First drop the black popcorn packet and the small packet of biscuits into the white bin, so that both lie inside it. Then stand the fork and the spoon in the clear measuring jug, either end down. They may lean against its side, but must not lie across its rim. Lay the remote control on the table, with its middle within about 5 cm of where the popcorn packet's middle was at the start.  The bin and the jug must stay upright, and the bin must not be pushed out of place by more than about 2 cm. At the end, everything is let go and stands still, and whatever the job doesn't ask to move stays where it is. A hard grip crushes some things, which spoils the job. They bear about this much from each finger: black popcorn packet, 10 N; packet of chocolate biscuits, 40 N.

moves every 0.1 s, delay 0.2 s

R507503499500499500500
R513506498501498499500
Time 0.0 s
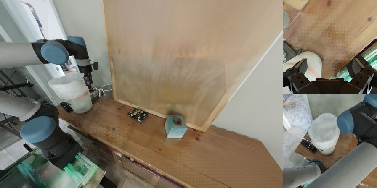C535 R413584387498600500537501407085

R532516496502494498500
R545523493502491497500
R562532491503488496500
R567535490503488495500
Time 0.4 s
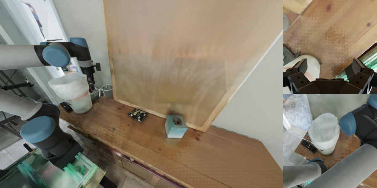C535 R420587386500600501541501409085

R572538489504487495500
R571537489503487495500
R572538488503486496500
R571538489503486496500
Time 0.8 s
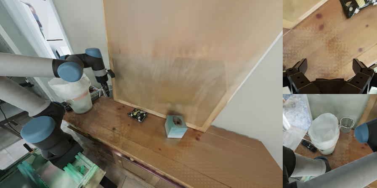C535 R445598383506600506555502416085

R571538488504486496500
R570538489504487496500
R571537489504487495500
R571536489504487495500
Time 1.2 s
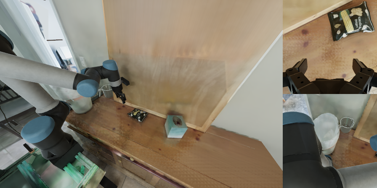C535 R475613379511598513570502429085

R563532490504488496500
R555528491503489497500
R537519494502493498500
R525513496501495498500
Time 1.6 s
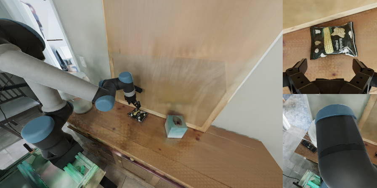C535 R498624376514597520580501440085

R510506498
R504504499
hold
hold
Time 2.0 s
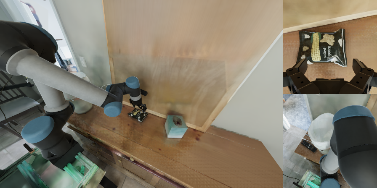C535 R504627375515597521583499444085

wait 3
R500507502500500501460
R501512503500500501460
R504525508500500501460
R507534511500500500475
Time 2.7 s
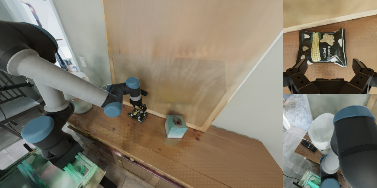C535 R505629375514597521583500444070

R507540512500500500490
R506539511
R503529507
R501521505
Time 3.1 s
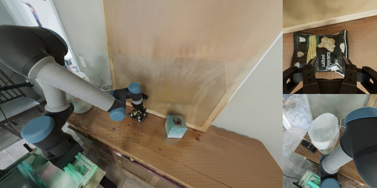C535 R508641379515597521583500444045

R500511502
R500508502
R499504501
R499502501
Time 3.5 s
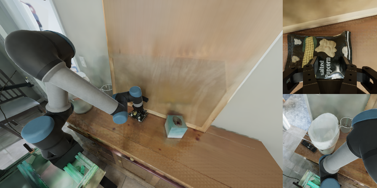C535 R508647380515597521583500444045

hold
hold
R499500501500499500470
R500501502500499500470
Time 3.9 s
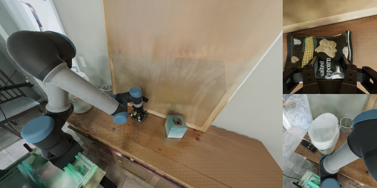C535 R508647380515597521583500444045

R500501501500500500471
R500500501500500500485
hold
hold
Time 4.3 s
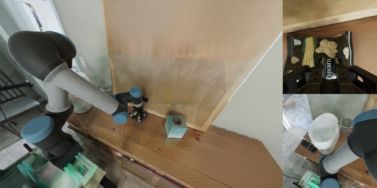C535 R508648381514597521583500444015

hold
hold
R501493501
R501486501
R495473496499501500500
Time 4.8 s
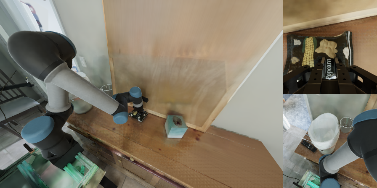C535 R508647381514597521583500444015

R490465491498502500500
R480457486497503499500
R473455484496504499500
R475464488496504499500
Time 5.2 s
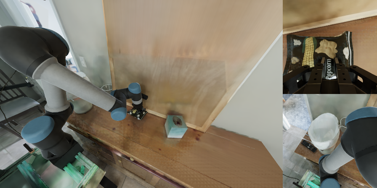C535 R505636378515597519582499443015

R482475492497503500500
R492490498
R496496498
hold
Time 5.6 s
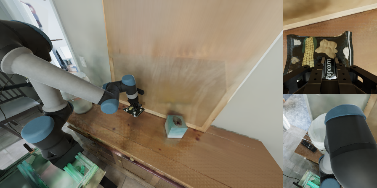C535 R498626375516598515580496440015

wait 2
R495496499499501500500
R490490498498502500500
R477476498496506499500
R467465499495508499500
R454453502492511498500
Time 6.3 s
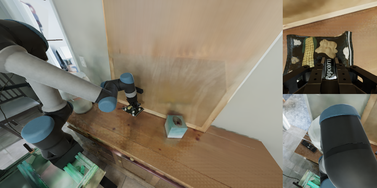C535 R495623374516598513578495438015

R448448504491513498500
R443445507490515497500
R443445509490516497500
R443445511490516497500
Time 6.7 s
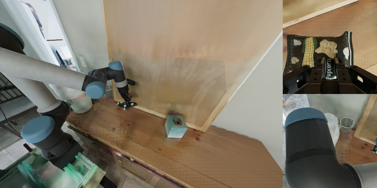C535 R477605375520598499567486427015

R443445511490516498500
R443446512490516497500
R443446512490516497500
R442447513490516497500
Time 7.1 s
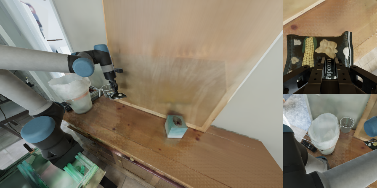C535 R456586379520596482551474418015

R442447513490516497500
R441448513489517497500
R440449513489517497500
R439451513489517497500
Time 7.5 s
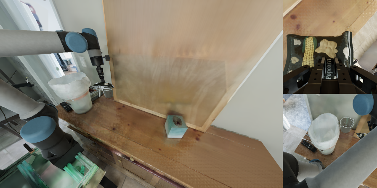C535 R435567383519592466533461414015

R438454514490516497500
R435458514489517497500
R433461514489517497500
R430467514487517497500
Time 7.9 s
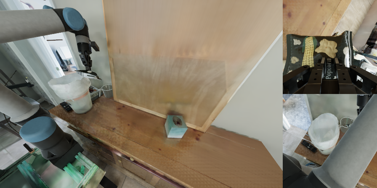C535 R412550387513586450513449415015

R428472514487517497500
R425484514486518497500
R424493514486518496500
R434510513486516497500
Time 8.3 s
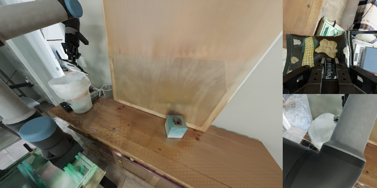C535 R386540391503576435493435424015

R445520512488514497500
R468537511491511497500
R482546510492509496500
R493545509495506498500
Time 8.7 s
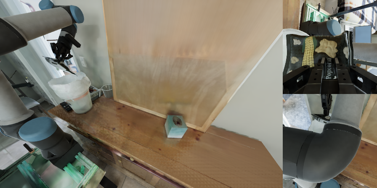C535 R365546395493565425477425438015

R494537507497503499500
R494526506
R493520505
R494511503
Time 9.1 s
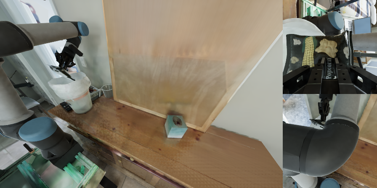C535 R363560398491562422472423442015

R497505501
hold
hold
hold
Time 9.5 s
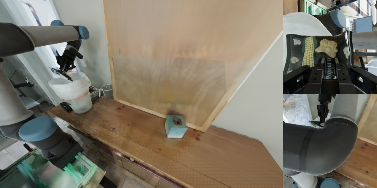C535 R362562398491562422472423442015

R500500501500500500540
R500500501500500500540
R500500501500500500540
R500500500500500500538
R500500500500500500526
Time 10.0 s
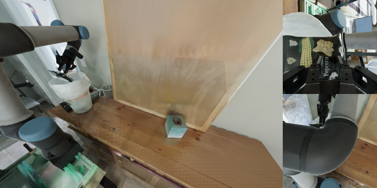C535 R362562398491562422472423442039

R500500500500500500514
hold
hold
hold
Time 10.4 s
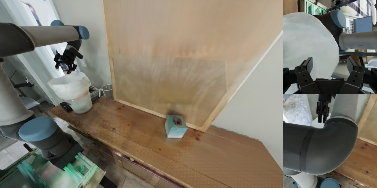C535 R362562398491562422472423442065

hold
hold
hold
hold
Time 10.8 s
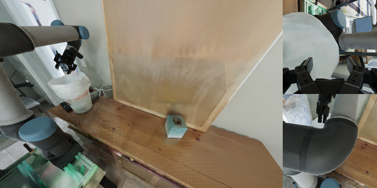C535 R362562398491562422472423442065

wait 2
R498499507501500499500
R495499513503500498500
R489499531507500495500
R485499543511500493500
R481504561515499490500
R479508568517499489500
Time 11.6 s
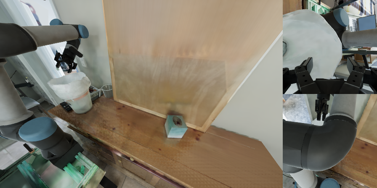C535 R359562405493566425469428438065

R481522572518499488500
R484532569517499488500
R492548560517499489500
R496555555516499489500
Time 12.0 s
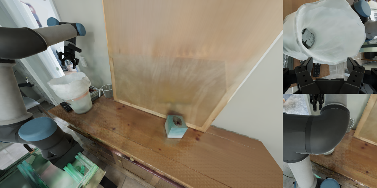C535 R352568432506582443461449423065

R504563545515499490500
R509566541514499489500
R516568532513499490500
R519568530512499491500
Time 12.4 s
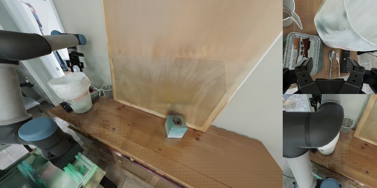C535 R352589450517590460456471415065

R519560523509499493500
R518552520507499494500
R513535512505500496500
R510524508503500497500
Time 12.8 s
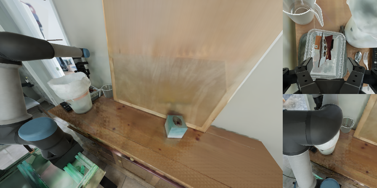C535 R358611459527592473456487411065

R505511503
R503505501
hold
hold
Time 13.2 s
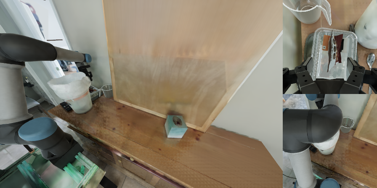C535 R360616461529593476455491411065

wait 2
R502506498499501500500
R504511495497501501500
R507521490495502502500
R509528486493503504500
R510533486494503503500
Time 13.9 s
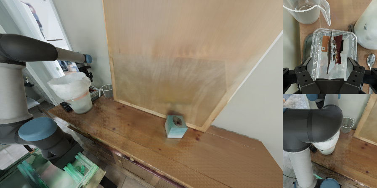C535 R361620460528592473454488412065

R509534487496502502500
R506526491
R504518494
R502509498
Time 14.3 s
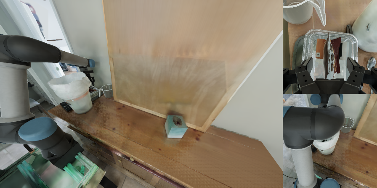C535 R364631455525591467452481414065

R501506498
R501503499
R500502499
hold
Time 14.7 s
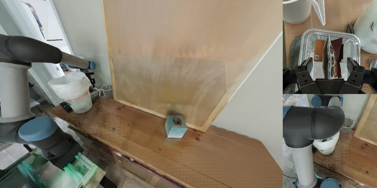C535 R365633455525591467452481414065

hold
hold
R500501500500500500460
R501501500500500500460
R501501500500500500460
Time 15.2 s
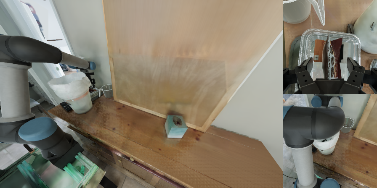C535 R365633455525591467452481414065

R500501500500500500460
R500500500500500500465
R500500500500500500474
R500500500500500500474
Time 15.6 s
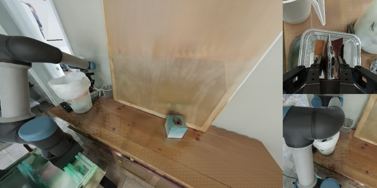C535 R365634455525591467452481414026

R498493501500500500474
R497487501
R491469503
R487455504502500500490
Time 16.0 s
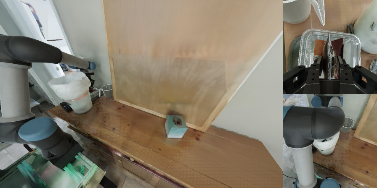C535 R365633454525591466452481414026

R479437508504500500490
R476429509506499499490
R475423510506499499490
R476422508505499499490
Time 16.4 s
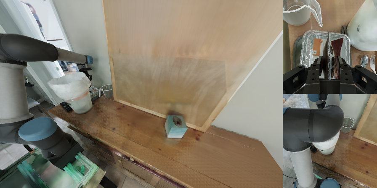C535 R359614456525592469452483414026

R480421500504500499490
R483421493504500499490
R490423479504501498490
R494426470504501498490
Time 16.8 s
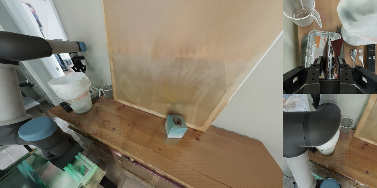C535 R351588457526593473453488413026

R502437454504501498490
R507446445505501499490
R514465433505501499490
R517477429504501499490
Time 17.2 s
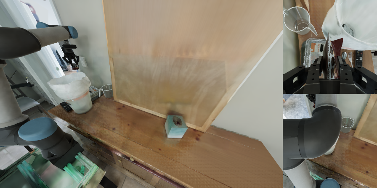C535 R351566443528593476452492413026

R520497426504501499490
R521507428504501499490
R518525439504501499490
R514535450503501499490
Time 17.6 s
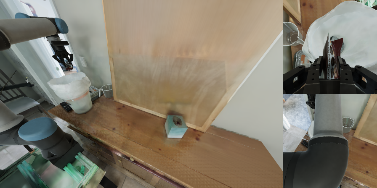C535 R358563417529594480450497413026

R508539470
R504536482
R502526495
R501519497
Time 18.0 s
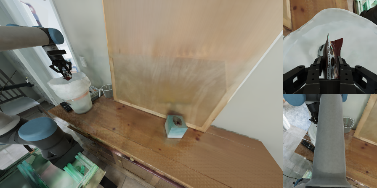C535 R362576404529594482450499414027

R501508500
R500503499
hold
hold
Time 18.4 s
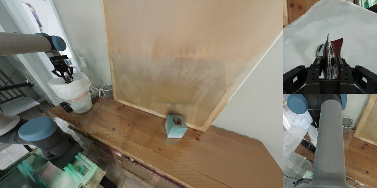C535 R362582404529594482450499414027

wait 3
R500499500501500500533
R500498500500500500533
R500499500500500500533
R500499500500500500526
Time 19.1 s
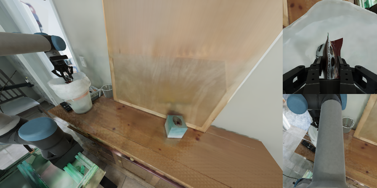C535 R362581403529594483450500414034

R500500501500500500514
hold
hold
hold
